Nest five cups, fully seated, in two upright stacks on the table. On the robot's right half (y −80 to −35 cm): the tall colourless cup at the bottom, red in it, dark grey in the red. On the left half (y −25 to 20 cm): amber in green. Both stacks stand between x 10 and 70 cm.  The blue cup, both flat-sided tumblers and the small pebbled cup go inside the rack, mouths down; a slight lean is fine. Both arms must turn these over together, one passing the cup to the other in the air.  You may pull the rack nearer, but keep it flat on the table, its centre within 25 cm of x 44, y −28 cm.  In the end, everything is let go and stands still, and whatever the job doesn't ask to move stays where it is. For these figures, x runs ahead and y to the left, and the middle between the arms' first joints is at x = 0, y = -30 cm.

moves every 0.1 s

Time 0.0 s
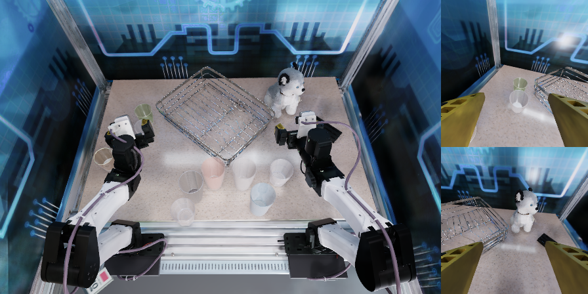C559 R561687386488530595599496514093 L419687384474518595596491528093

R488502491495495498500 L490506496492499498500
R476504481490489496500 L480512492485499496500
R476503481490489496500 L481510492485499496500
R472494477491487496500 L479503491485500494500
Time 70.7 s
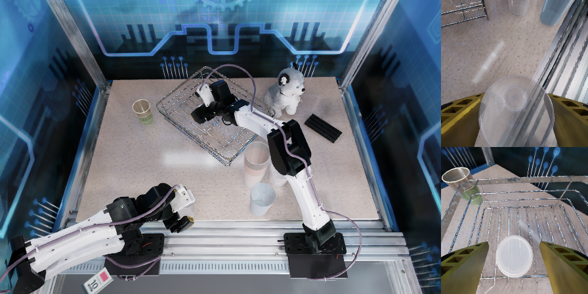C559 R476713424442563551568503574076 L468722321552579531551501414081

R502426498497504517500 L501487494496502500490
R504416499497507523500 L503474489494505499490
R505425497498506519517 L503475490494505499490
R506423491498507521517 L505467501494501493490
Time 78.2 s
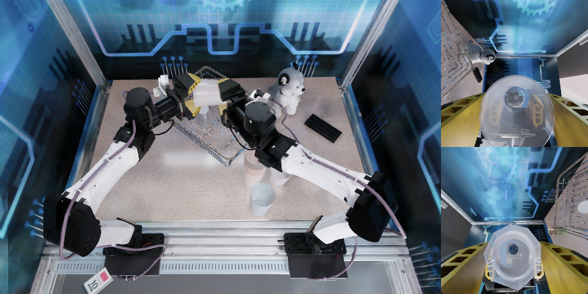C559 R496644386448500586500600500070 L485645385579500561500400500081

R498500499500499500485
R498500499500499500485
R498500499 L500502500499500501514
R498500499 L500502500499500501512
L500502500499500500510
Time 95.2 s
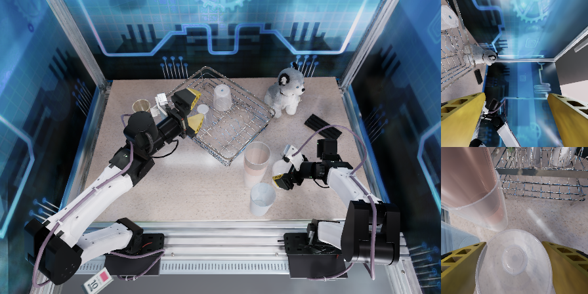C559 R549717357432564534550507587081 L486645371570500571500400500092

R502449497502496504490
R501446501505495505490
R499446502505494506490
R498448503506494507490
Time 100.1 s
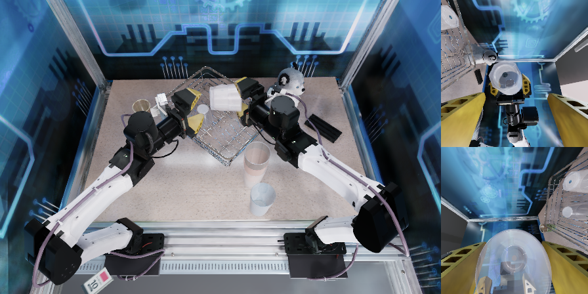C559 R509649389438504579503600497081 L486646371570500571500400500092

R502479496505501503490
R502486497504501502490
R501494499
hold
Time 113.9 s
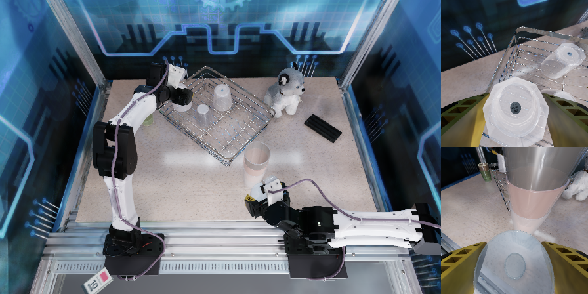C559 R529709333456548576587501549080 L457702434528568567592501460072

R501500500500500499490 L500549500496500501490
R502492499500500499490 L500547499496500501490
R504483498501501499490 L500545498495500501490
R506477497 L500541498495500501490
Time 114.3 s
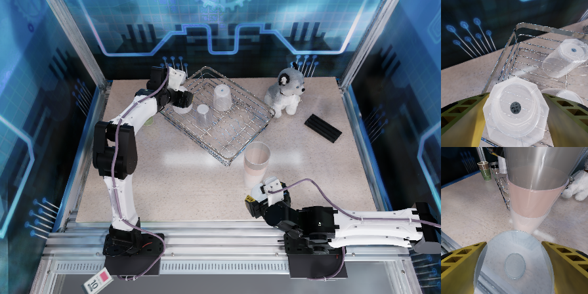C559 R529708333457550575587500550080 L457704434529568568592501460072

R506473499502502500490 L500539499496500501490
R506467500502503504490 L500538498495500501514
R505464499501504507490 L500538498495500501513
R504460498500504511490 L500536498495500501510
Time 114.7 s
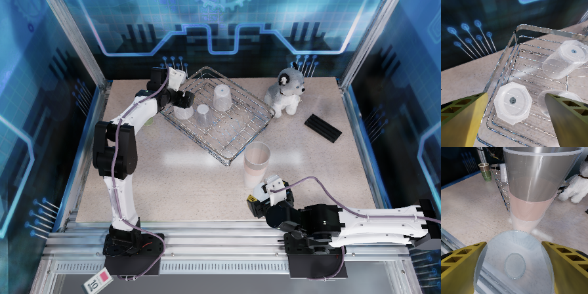C559 R530702331457550575587500550080 L458704434529566569592501460084

R504458498500505512490 L499538497494500501500
R506459498499506513490 L500523493491501501500
R506459497499506514490 L501502489491501501500
R508462499499506512490 L501475491494500496500
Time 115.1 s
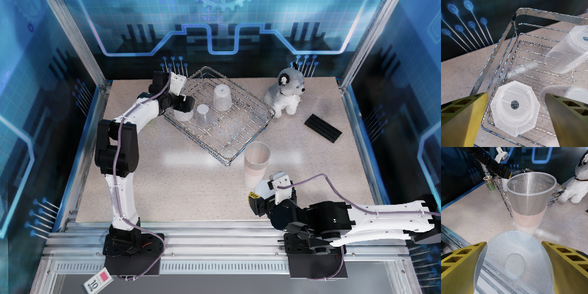C559 R530693329454547575587510547080 L457710433528571565592500460084

R510466501500507510490 L502453497499499491500
R512470502501507508490 L501444500501499488500
R510457498500507514490 L502440493500496483500
R507443495498507521490 L503435487500494479500
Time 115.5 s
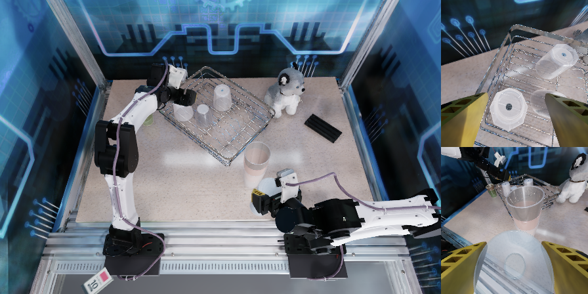C559 R531684328451543576587520544080 L460702433535568564591491460084

R505435497496507524490 L505438482500493478509
R505439501496509522490 L509442480501493479509
R505448503496509518490 L511453478500494481506
R499452506495506518490 L513462476499494481500
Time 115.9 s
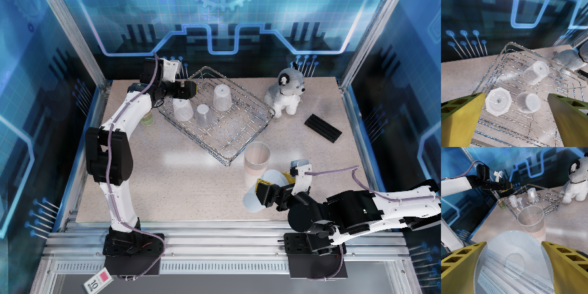C559 R530666326446536576582542538080 L462689429542561567590475466092

R493452508494503519490 L513464476499494480500
R491456509494501519490 L513463478500495481500
R481454510495497521490 L514459477502495481500
R472453511496493523490 L514458477502494481500
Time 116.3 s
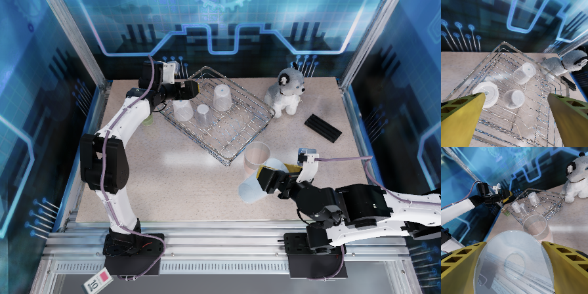C559 R530656331447533578578555530080 L466685423548556568587460472092

R470455511497491522490 L513462477502495482500
R469463517499492521490 L516460474502494480500
R469470523500493520490 L516460471501493477500
R473472531500495522490 L516458468501491476500
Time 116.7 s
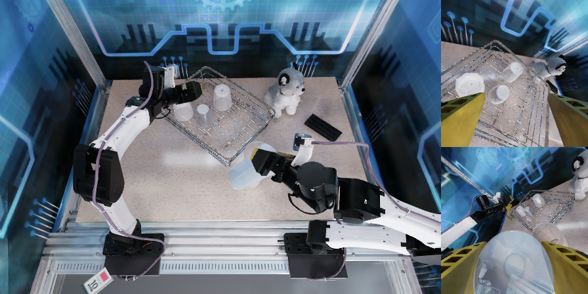C559 R526652340446529579571567524080 L471680415553549569581445477092

R474474533499495523490 L514455469502489475500
R477473533500494524490 L514454471502488474500
R479469533501493525490 L512455472502487474500
R485468533502494526490 L510457473501487474500
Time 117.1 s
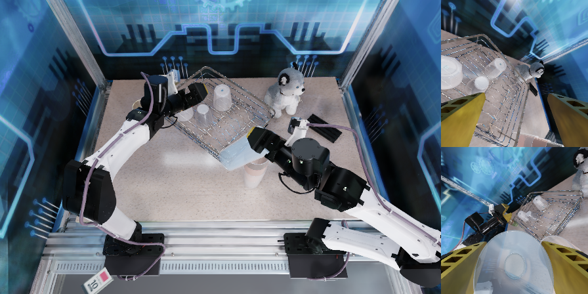C559 R524652354447527580563576516080 L479672404558538572568428483092

R490467533503494527490 L509458473501486474500
R495469532504494526490 L508458473501486473500
R500467531505495526490 L507458473501485473500
R503468531505495526490 L506459474501485472500
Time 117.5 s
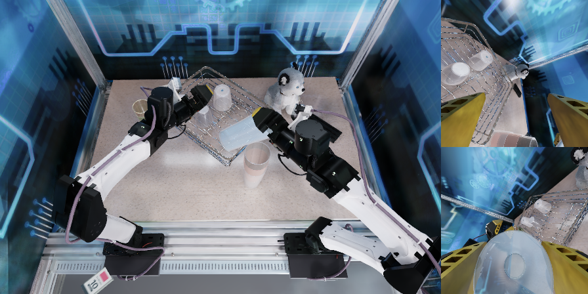C559 R527651367448522582549587508080 L486665394560527575551415490092

R506470531506495525490 L505459474501484472500
R508471531506496525490 L504460474501484471500
R508470531507496524490 L504461475500484471500
R507468532508497524490 L504463475501484470500
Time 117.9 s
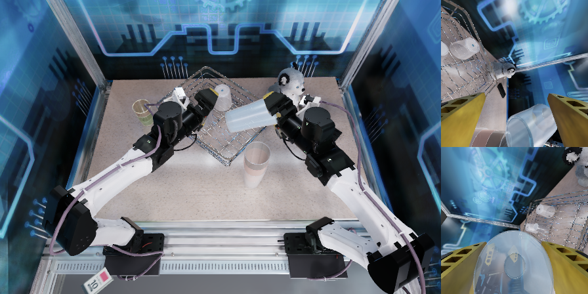C559 R533652380450516585533594501080 L493658384559515580531405495092

R508468533509497524490 L504465475501484469500
R505474530509497522490 L508477477499487472500
R502479526509497520490 L511486481497489476500
R499481521509497517490 L510492485496491480500
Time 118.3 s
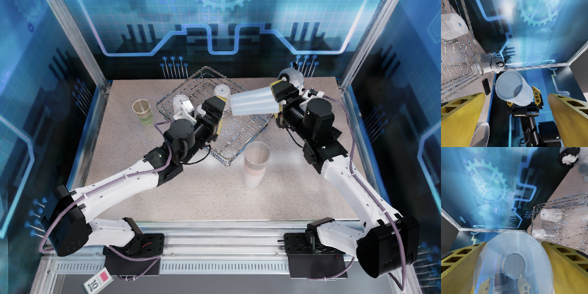C559 R537654391452511587517599497080 L502655374557505582510401499092

R498483518508497516490 L507489497498492484500
R499483515508497514490 L504490508499492488500
R499484513508497512490 L501489513499493491500
R499483510508497510490 L500483511500494492500
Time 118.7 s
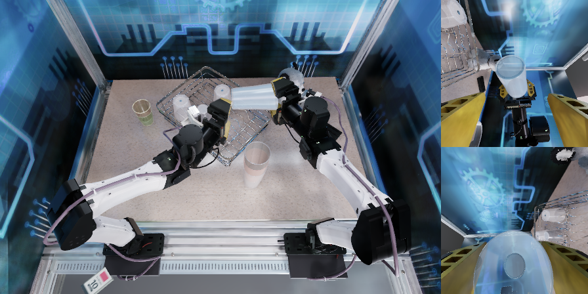C559 R538658397453509588507600493080 L506657374555504583504400502092

R498481507509497509490 L499475509502495491500
R498478503510496507490 L498477508503495493500
R498477500510496505490 L497484509502495495500
R498476499510496504490 L497490509501495497500
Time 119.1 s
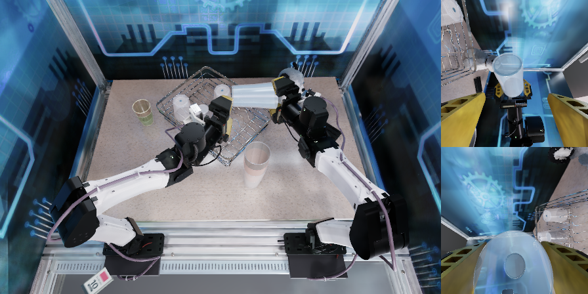C559 R538659399454508588503600493080 L507656375554502584501400502092

R497477498510496503490 L497490510501495498500
R497477498510496503490 L496489511502495498500
R497478498510496503490 L495488510502495498500
R497479499509496503490 L495486508502496498500
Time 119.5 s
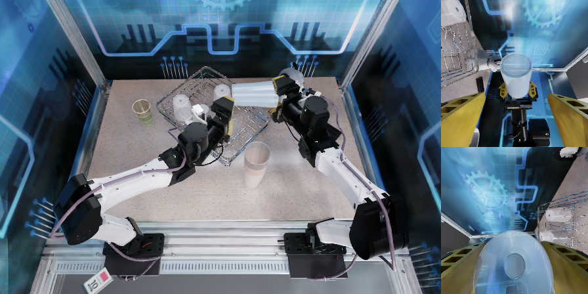C559 R538657399452504588501600496080 L508658376554504584503400503092

R498483499507497502490 L495484506503496497500
R498488499505498501490 L494483506503496497500
R499493500503499501490 L494484506503496497500
R500496500 L494485506503496497500
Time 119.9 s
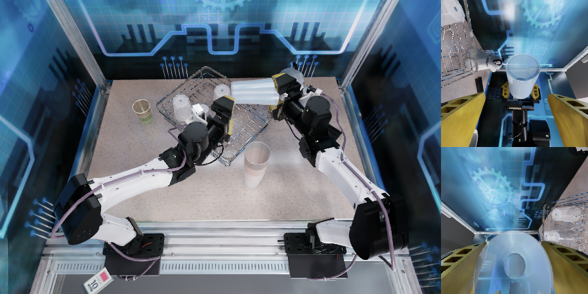C559 R537653398450499587500600501080 L509657376554503584502400502092

L494487505502496498500
L495491505501497499500
L496496503
L497500502
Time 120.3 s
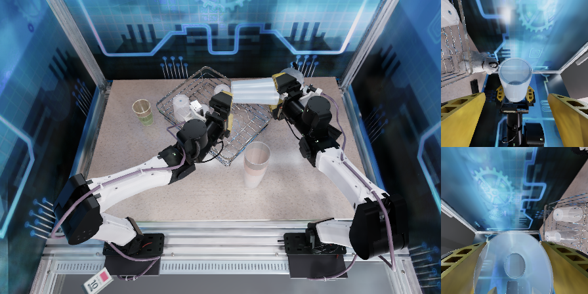C559 R537653398450498586499600502080 L507653378552500586499400500092

L499503500
L500503499
L500503499
L500503499
L500503499
L500502499
L500502499
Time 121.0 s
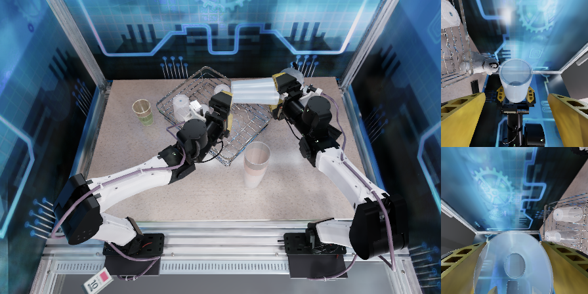C559 R537653398450498586499600502080 L507654378551501586500400501092

hold
hold
hold
hold
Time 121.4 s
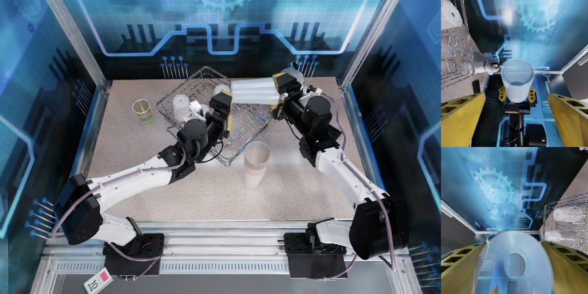C559 R537653398450498586499600502080 L507654378551501586501400501092

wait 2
L508501510
L516502521
L521501531
L523502533
L519498526
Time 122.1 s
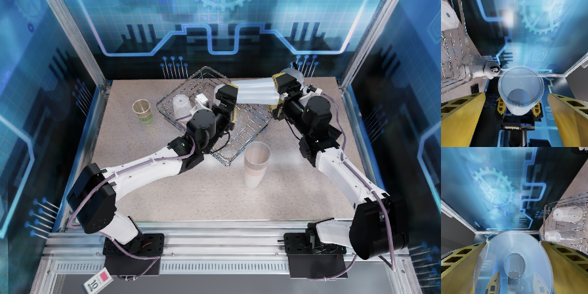C559 R537653398450498586499600502080 L511655387549503587502400502092

L517496521502503499500
L514495515502503498500
L512497511502503499500
L510500507501502499500
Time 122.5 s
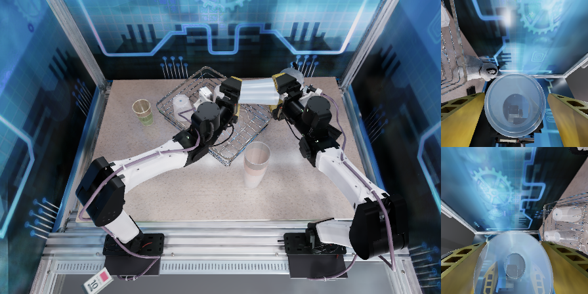C559 R537653398450499586500600501080 L514654392549502587501400501092

L509500504
L508500503
L507501502
L507502502
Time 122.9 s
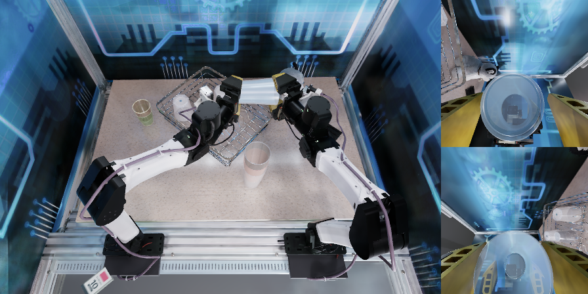C559 R537653398450499586500600501080 L514653392549501587501400501092

L507502502
L506501502501502499462
L504499500501502499462
L502496499502502498480
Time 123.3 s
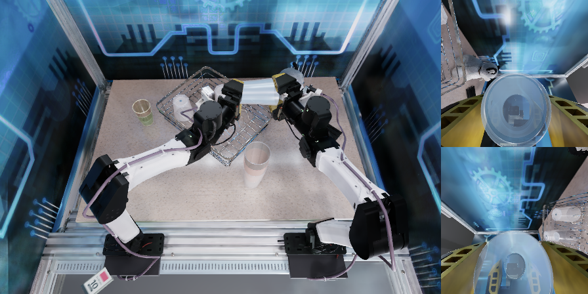C559 R537653398450499587500600501080 L515655393549502587501400501069

R500498500 L502497499501502499486
R500498500 L502497499501502499486
R499498500 L502497499501501499486
R499498500501500500514 L502497499
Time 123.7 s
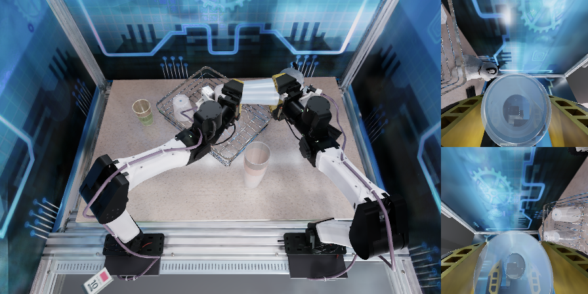C559 R537653398450499587500600501081 L515655393550502587501400501069

R499498500501500500514 L502497499
R499498500501500500511 L501497499
R499498500 L499496500
L498496500
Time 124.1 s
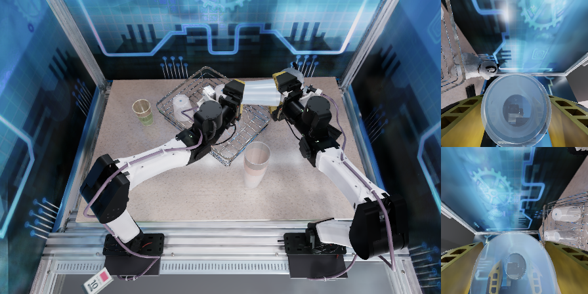C559 R537653398450499587499600500092 L516655393552501586501400501069

R500498500 L497497500
R505499488499499499500 L488503497499501500490
R509501475498498499500 L478509494498502502490
R515502462498498499500 L469518498496504508490
R520505454498498499500 L460524504495503513490
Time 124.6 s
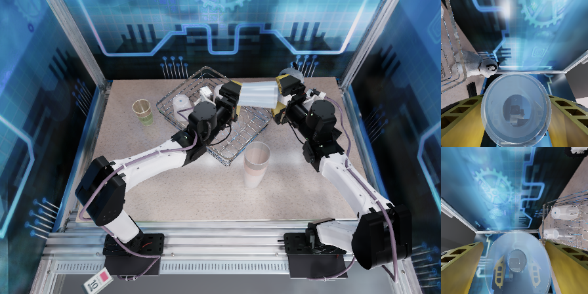C559 R540652393450498587499600502093 L513655392555501584501400500069

R515504465 L466525507495501514490
R514509470497499499500 L474526513496502519490
R514520474495499498500 L482519516499505522490
R512527480492499498500 L483516521501507525490
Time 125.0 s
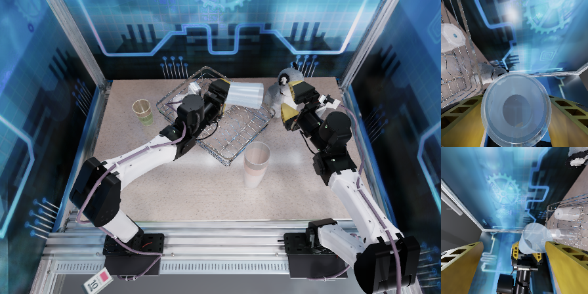C559 R546647384452493588498600507093 L503660399553510584517401501069

R506524486493498498500 L480514529502506527490
R498520492493497498500 L483520531501506529490
R497523495493497498500 L486529530499507531490
R498522495493498498500 L487533529499507532490
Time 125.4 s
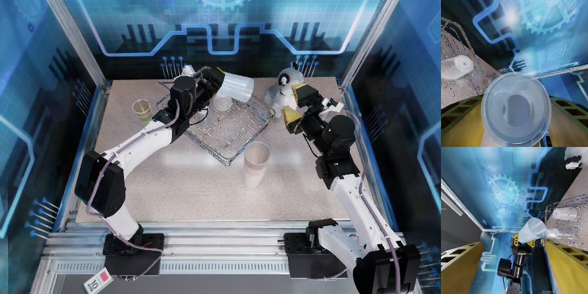C559 R547648382452493587498600507093 L497660411552518583540409494069

R498521495493498499500 L486532529499507532490
R499517496494498499500 L485530528499507531490
R499509496497499499500 L485528528499507531490
R500503498 L484528528499507531490
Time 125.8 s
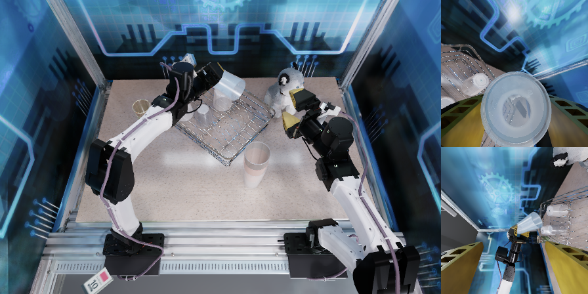C559 R547653381450499587499600501093 L492665422550529582563423489069

L483530528499507531490
L482532528498506531490
L480533528497506532490
L479532529497505532490
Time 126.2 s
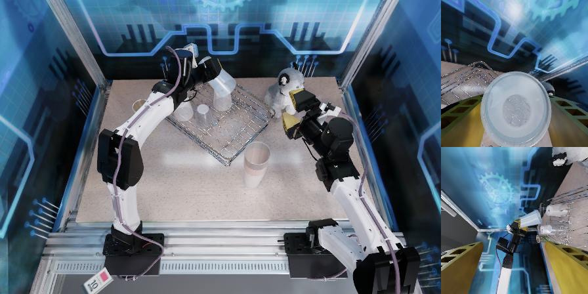C559 R547653381450499587499600501093 L488669434544538581581444482069

L476532529497504533490
L475533528498503533490
L475535527497503533490
L475532528499503532490
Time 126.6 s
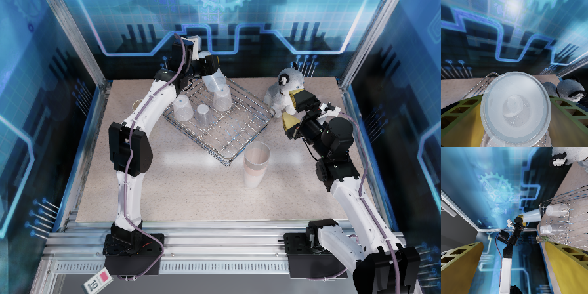C559 R547653381450499587499600501093 L484672445538545581592469474069

L476527530502502531490
L478524527504502528490
L481521525506501525490
L485528514502500518490
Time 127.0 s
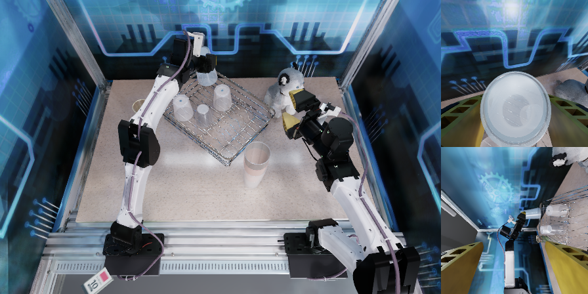C559 R547653381450499587500600501093 L481675454531545583595493468069

L487531506499499512490
L488531502497498508490
L489530501496497505490
L489522500497496503490
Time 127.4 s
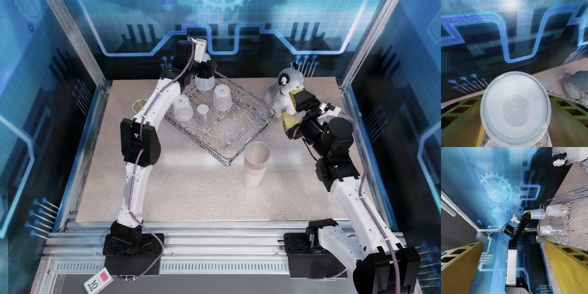C559 R547653381450499587500600501093 L481683455530549582594499466069

L490516501498497502490
L491516500498497502490
L492514500498498501490
L493515499
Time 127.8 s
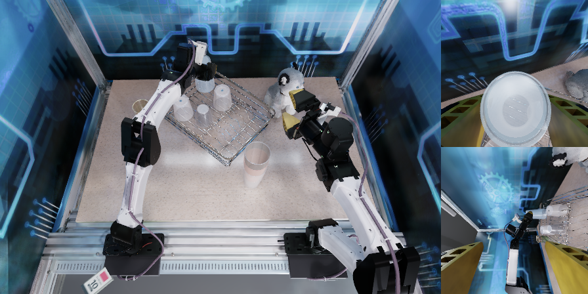C559 R547653381450499587500600501093 L481686455530549582594500466069

L493514498
L492511499498498501490
L492507498
L492504499
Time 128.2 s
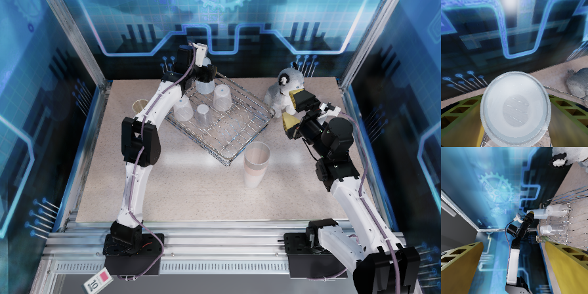C559 R547653381450499587500600501093 L481688455530549582594500466069

L492505498
L492506498498498501490
L492504498498498501490
L494498498
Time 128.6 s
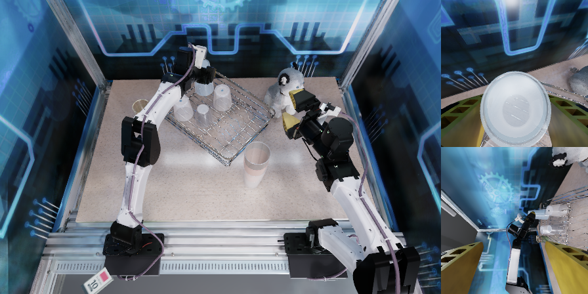C559 R547653381450499587500600501093 L479690455529551581594500467069

L497495498
L499495498
L500494498
L500494498
L500494498
L500494498
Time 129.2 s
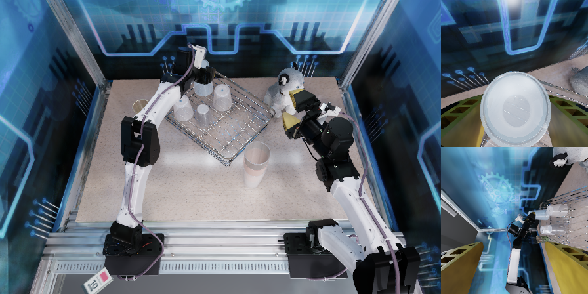C559 R547653381450499587500600501093 L479690455528551581594500467069

L500494498
L500496498
L501499498
L501501499
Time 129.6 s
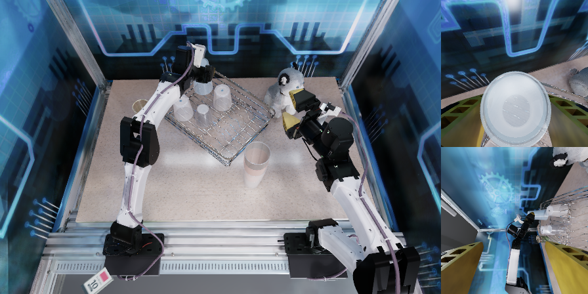C559 R547653381450499587500600501093 L479689455528550582595500468069

L501503499
L501503500
L501502500
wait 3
L501506504502500499490
L502510507504500498490
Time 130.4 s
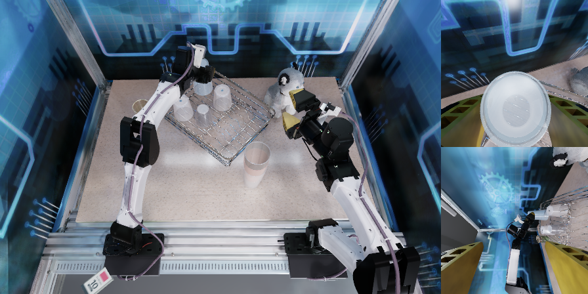C559 R547653381450499587500600501093 L478690455528551581595500468069

L502523506503500499490
L502530505502500499490
L502530504502500499490
L502527505502500499490
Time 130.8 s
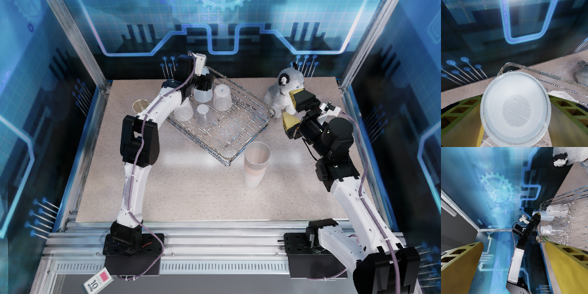C559 R547653381450499587500600501093 L478700454527554580595500468069

L502520506
L502515506502500499490
L502512506
L502511505
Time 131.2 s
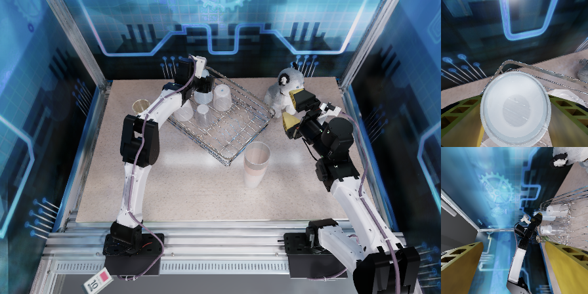C559 R547653381450499587500600501093 L478702454528553580595500468069

L502512505501500499516
L502512505501500499516
L502512505501500499513
L502515503
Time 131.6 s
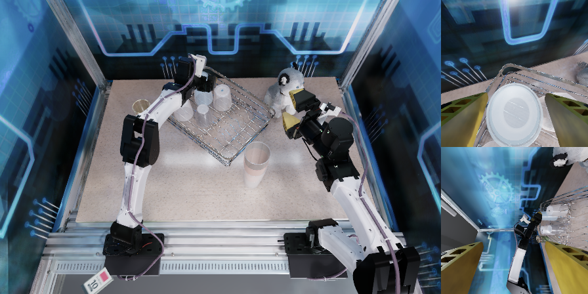C559 R547653381450499587500600501093 L479700455528550582595500468084

L501517501
L500519500
L499508497495500502500
L499495494493500502500
